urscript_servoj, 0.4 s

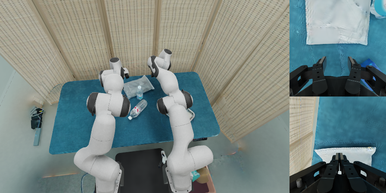R joints 13 63 -17 -50 37 115 14, 810 -122 102, 8 32 -95, -92 -33 -19, 1. L joints -26 39 24 -93 -20 128 28, 686 176 105, 1 -2 -100, -92 -38 0, 45. Camera -158 12 1217, 55 -4 -84, -5 -100 1
servoj([0.2262, 1.0998, -0.2907, -0.8761, 0.6374, 2.0056, 0.2526]) # right
rq_move(251) # right
servoj([-0.4498, 0.6807, 0.4200, -1.6295, -0.3574, 2.2396, 0.4948]) # left
rq_move(119) # left

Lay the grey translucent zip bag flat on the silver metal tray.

servoj([0.3659, 1.0985, -0.3788, -1.0424, 0.5581, 2.2347, 0.2768]) # right
rq_move(255) # right
servoj([-0.4254, 0.7693, 0.3827, -1.6227, -0.3917, 2.3226, 0.5152]) # left
rq_move(120) # left
